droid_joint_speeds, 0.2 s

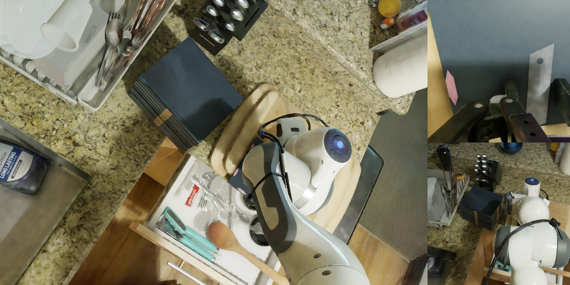R joints -22 25 -1 -111 2 136 -75, 576 -247 52, 1 0 -100, -76 65 -1, 37. Camera 425 240 1000, 19 -35 -92, 3 -93 36

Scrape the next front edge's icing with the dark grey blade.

[0.00, 0.01, 0.01, 0.01, 0.00, 0.00, 0.01, 0.59]
